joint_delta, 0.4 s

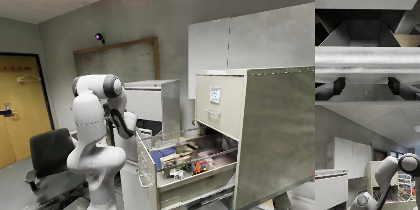R joints 33 -3 -14 -146 -90 171 145, 452 215 293, 61 6 -79, 10 -100 1, 77. Camera -338 -563 783, 81 54 -23, 54 -84 -5

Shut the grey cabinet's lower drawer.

R489595487602591533404501
